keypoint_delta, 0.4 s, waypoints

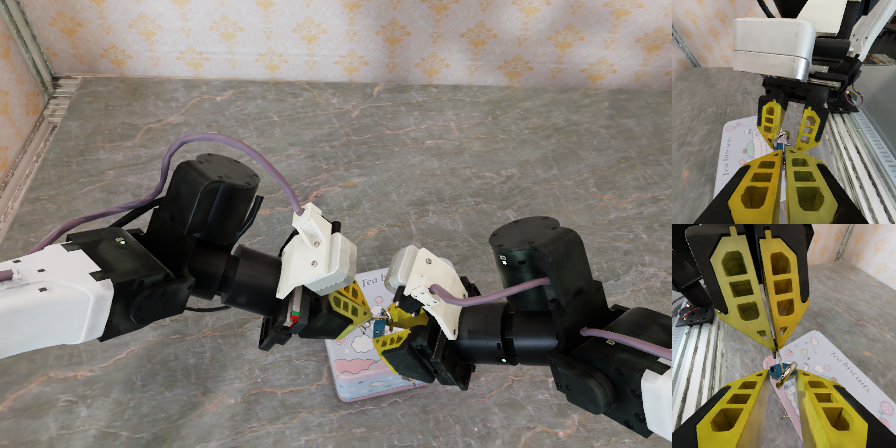R 44 555 296, -80 53 29, 34 0 94, 23. L 14 521 300, 90 43 -6, -7 0 -100, 1. Camera 697, -1 78 62, 100 2 0

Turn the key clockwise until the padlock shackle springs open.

R500500500507499521491499477 L507503494500499502500499493
